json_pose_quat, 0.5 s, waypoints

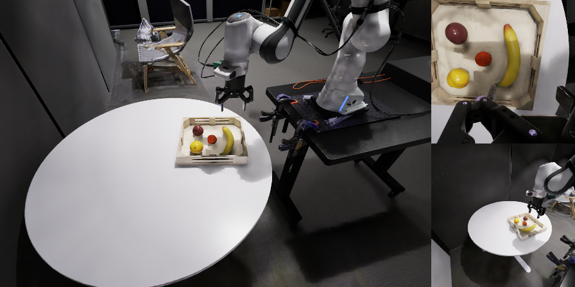R 515 20 192, 0 0 -100, -98 19 0, 84. Camera 774 725 701, -18 -71 -68, -97 25 0
{"arm": {"position": [0.515, 0.020, 0.192], "rotation": [0.000, 0.637, -0.771, 0.000], "gripper": 0.084}}

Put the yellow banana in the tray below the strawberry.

{"arm": {"position": [0.517, 0.021, 0.191], "rotation": [-0.001, 0.637, -0.771, -0.001]}}
